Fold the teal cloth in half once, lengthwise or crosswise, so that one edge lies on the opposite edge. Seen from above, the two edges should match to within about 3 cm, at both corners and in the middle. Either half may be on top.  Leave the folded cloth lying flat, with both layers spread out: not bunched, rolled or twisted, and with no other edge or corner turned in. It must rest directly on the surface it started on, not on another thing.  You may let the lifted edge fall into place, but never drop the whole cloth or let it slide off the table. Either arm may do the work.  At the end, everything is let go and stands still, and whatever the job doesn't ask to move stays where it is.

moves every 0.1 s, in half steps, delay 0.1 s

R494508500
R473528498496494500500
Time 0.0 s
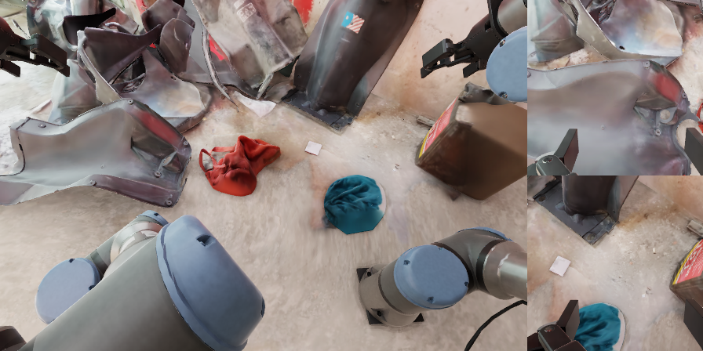C556 R599589376500589546600498503088 L392586366497588547600501506088

R442558496490488498500
R411590488484482496500
R388618475479478494500
R375640458476474491500
R374654438475472487500
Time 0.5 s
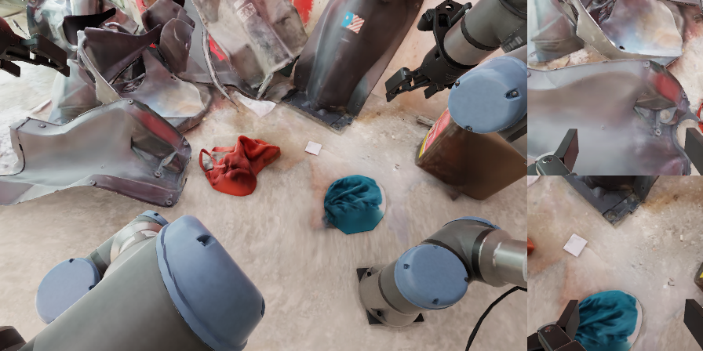C556 R582606373498593536599497514088 L392586366497588547600501506088

R376664420477470481500
R391668404479468477500
R411664395481466476500
R434658390484466473500
R456648394491466473500
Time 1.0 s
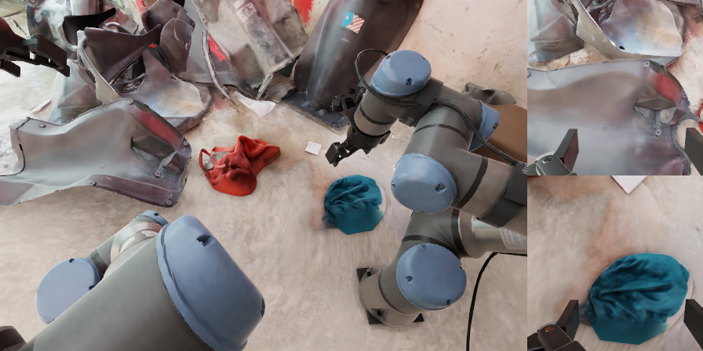C556 R558643354506598520591486539088 L392586366497588547600501506088

R476634404495468473500
R496618418499470474500
R505598434502474477500
R512578449503478480500
R513558464503484486500
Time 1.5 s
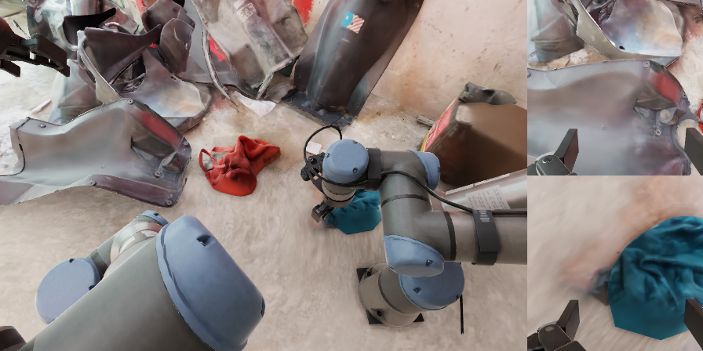C556 R554671334522595520575470559088 L392586366497588547600501506088

R510534480502490490500
R505514493
hold
hold
hold
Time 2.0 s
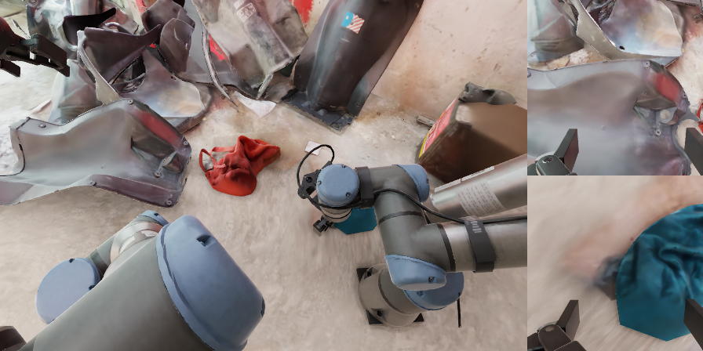C556 R556677331526594523569466563088 L392586366497588547600501506088

hold
R504512501501502503460
R508522501501504503460
R513530500501504503460
R506518500500502500478
R504516500500502500474
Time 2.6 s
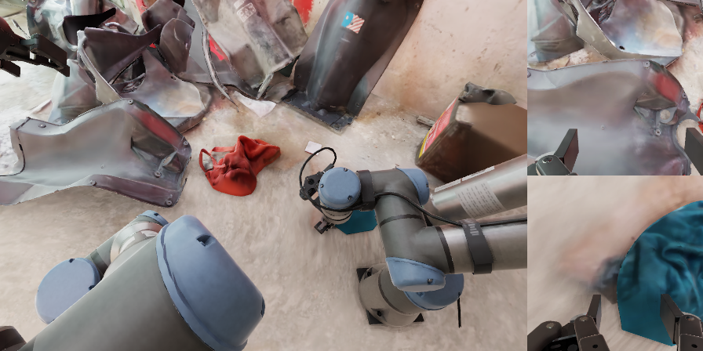C556 R557680331525594523571466562049 L392586366497588547600501506088

R502518501500502500480
R502522501500500500480
R502522501500500500494
R503512499
R503512499
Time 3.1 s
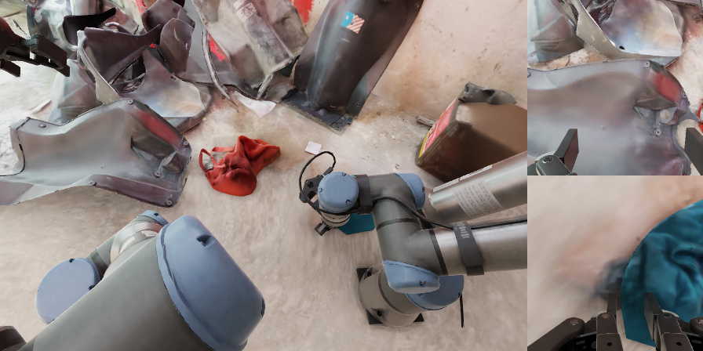C556 R557684331525594523571466562026 L392586366497588547600501506088

R500510500
R500512500500500500493
R500508500500500500493
R503504499500500500475
R500502500501500498481
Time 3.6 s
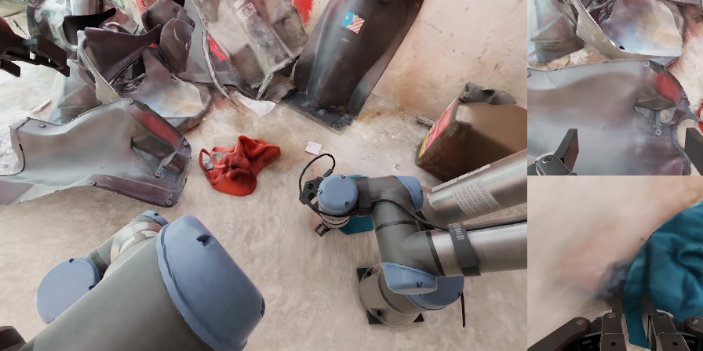C556 R558686331525594523571466561018 L392586366497588547600501506088

R500500500501500498483
R500500500498500499492
R500500500499500502492
R500500500500500500492
hold
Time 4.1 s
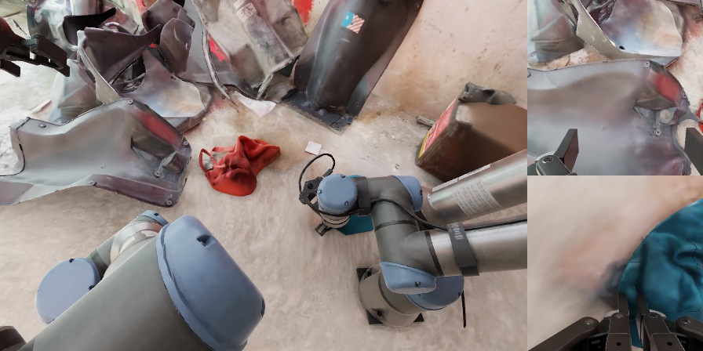C556 R558686331525594523571466562009 L392586366497588547600501506088

hold
hold
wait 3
R500492500
R502484501
R503472503
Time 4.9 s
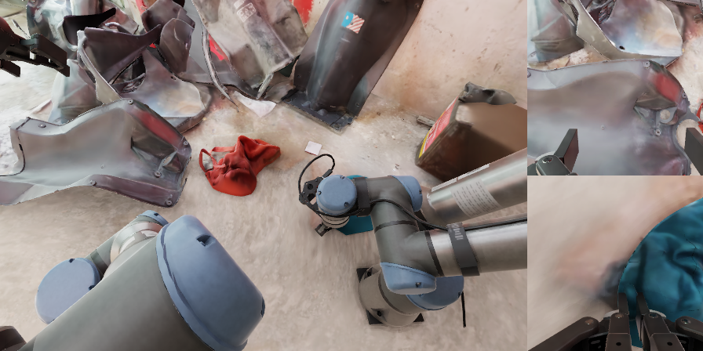C556 R558685331526594523571466561009 L392586366497588547600501506088

R505466504
R503474503
R503488503
R502500501
hold
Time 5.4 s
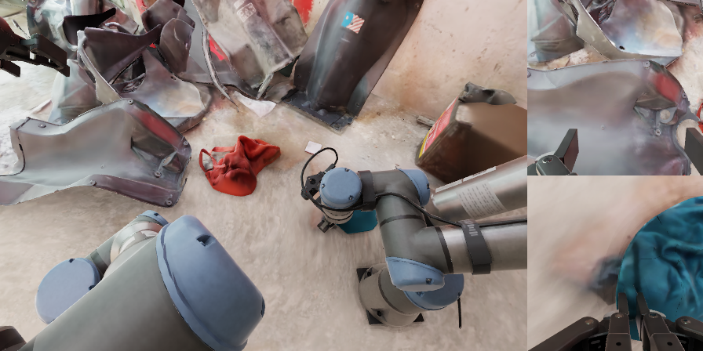C556 R558680332526594523571466561009 L392586366497588547600501506088

hold
hold
hold
R508478507486494497492
R515456516475490493492
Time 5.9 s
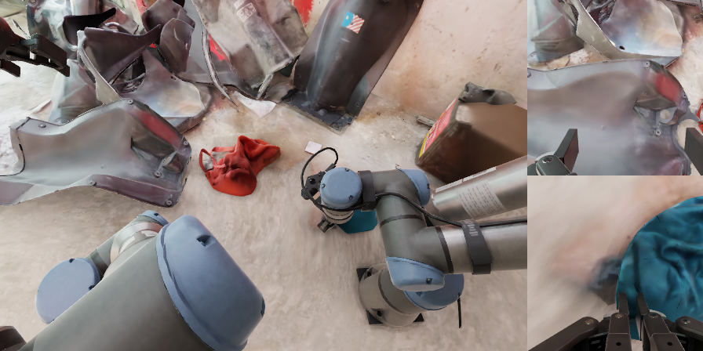C556 R558680332526594522571466562009 L392586366497588547600501506088

R529426532470488502492
R538418542473490509492
R547420552477492517492
R548432554479492518492
R540456542484496513492
